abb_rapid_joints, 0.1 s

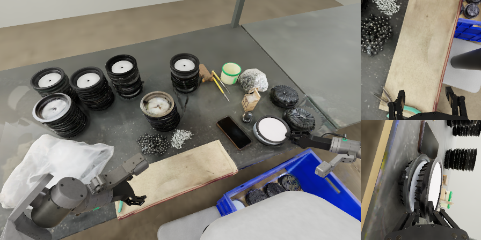R joints 68 110 -108 -91 -41 -43 -36, 318 -446 60, 69 58 -42, 32 28 91, 14. L joints -117 87 109 -135 -59 61 -44, 291 183 121, 17 -42 -89, -93 -37 0, 72. Camera 129 86 714, 52 -17 -84, -31 -95 0
T_ROB_R: MoveAbsJ [67.6,109.7,-107.9,-91.0,-41.3,-42.9,-36.1], vmax, fine, tool0;
T_ROB_R: g_MoveTo 14.2;
T_ROB_L: MoveAbsJ [-116.8,86.7,108.5,-134.6,-59.0,61.2,-44.0], vmax, fine, tool0;
T_ROB_L: g_MoveTo 72.4;

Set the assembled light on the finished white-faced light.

T_ROB_R: MoveAbsJ [67.4,109.6,-108.0,-90.8,-41.4,-42.7,-35.8], vmax, fine, tool0;
T_ROB_R: g_MoveTo 0.0;
